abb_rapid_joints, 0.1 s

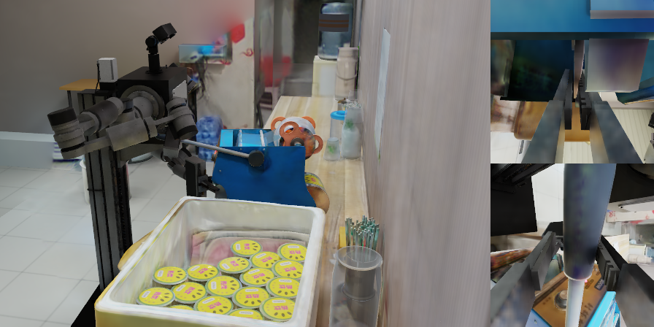R joints 2 -3 12 -122 151 86 -149, 137 -299 395, -23 79 -57, 7 60 80, 31. L joints -47 -108 150 -103 -100 -2 54, 243 -149 165, 70 -71 0, 0 0 100, 5. Camera 519 -1777 870, -10 93 -34, 99 10 0
T_ROB_R: MoveAbsJ [1.8,-3.0,12.1,-122.4,150.6,85.9,-149.0], vmax, fine, tool0;
T_ROB_R: g_MoveTo 31.2;
T_ROB_L: MoveAbsJ [-47.3,-108.4,150.2,-103.3,-99.6,-2.5,54.4], vmax, fine, tool0;
T_ROB_L: g_MoveTo 5.0;

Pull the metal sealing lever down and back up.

T_ROB_R: MoveAbsJ [3.4,-2.4,13.9,-122.1,151.2,87.0,-146.6], vmax, fine, tool0;
T_ROB_R: g_MoveTo 28.3;
T_ROB_L: MoveAbsJ [-47.4,-108.3,150.2,-103.6,-99.7,-2.4,54.4], vmax, fine, tool0;
T_ROB_L: g_MoveTo 0.0;
